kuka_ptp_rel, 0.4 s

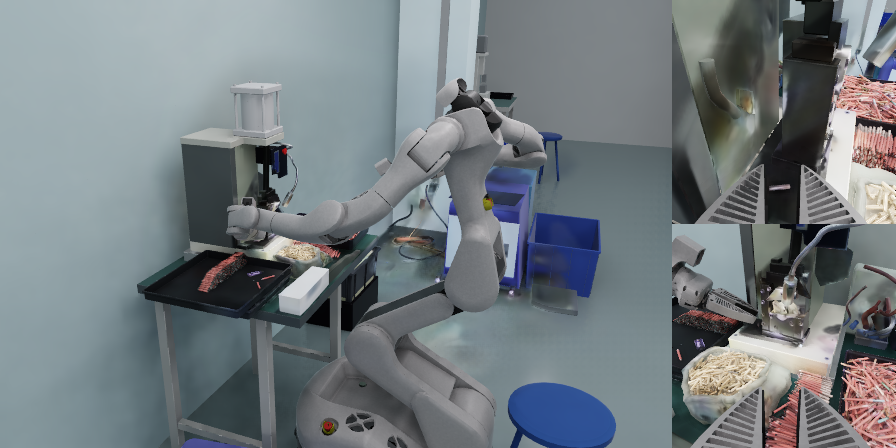R joints -136 -40 33 -157 47 -30 -4, 393 -208 162, 82 33 -47, 37 -93 1, 30. L joints 31 26 35 -62 -16 14 -57, 664 -13 86, 31 -82 -48, -93 -36 0, 28. Camera -316 1663 825, 35 -87 -34, -93 -38 0

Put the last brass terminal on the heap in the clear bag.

R: GRIP(30.5)
L: PTP_REL {A1 2.47, A2 0.14, A3 -0.91, A4 -4.20, A5 -0.30, A6 3.29, A7 3.71}
L: GRIP(29.0)
